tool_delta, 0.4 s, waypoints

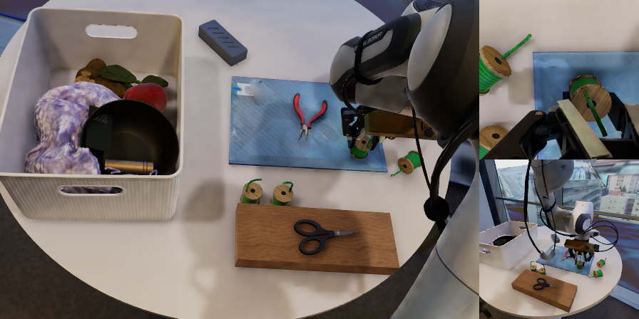R 357 811 608, 0 100 -1, -100 0 0, 38. Camera 847, 10 83 55, 99 -13 0

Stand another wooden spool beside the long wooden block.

R581591485499499551462
